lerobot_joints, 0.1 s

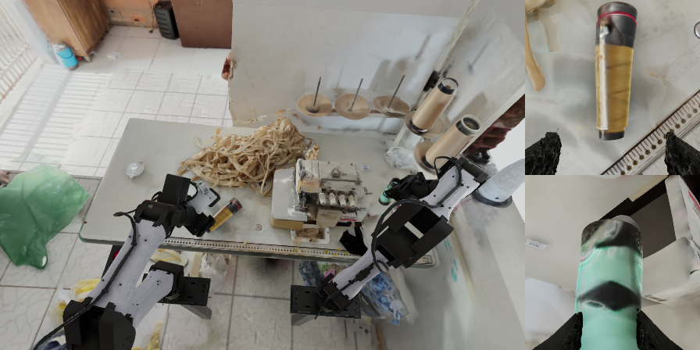R joints -47 109 98 -81 -35 87, 312 -416 160, 39 42 -82, -71 70 2, 28. L joints -8 51 39 -52 15 27, 201 157 110, 37 -31 -87, -64 -77 1, 68. Camera -138 -25 926, 53 1 -85, 7 -100 3
{"right_j1.pos": -46.5, "right_j2.pos": 109.4, "right_j3.pos": 97.8, "right_j4.pos": -81.1, "right_j5.pos": -34.8, "right_j6.pos": 86.7, "right_grip.pos": 30, "left_j1.pos": -8.3, "left_j2.pos": 51.0, "left_j3.pos": 38.7, "left_j4.pos": -51.9, "left_j5.pos": 14.9, "left_j6.pos": 27.1, "left_grip.pos": 72}

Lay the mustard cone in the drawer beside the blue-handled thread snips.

{"right_j1.pos": -46.5, "right_j2.pos": 109.4, "right_j3.pos": 97.8, "right_j4.pos": -81.1, "right_j5.pos": -34.8, "right_j6.pos": 86.7, "right_grip.pos": 0, "left_j1.pos": -10.4, "left_j2.pos": 55.2, "left_j3.pos": 35.1, "left_j4.pos": -42.1, "left_j5.pos": 14.0, "left_j6.pos": 25.8, "left_grip.pos": 73}
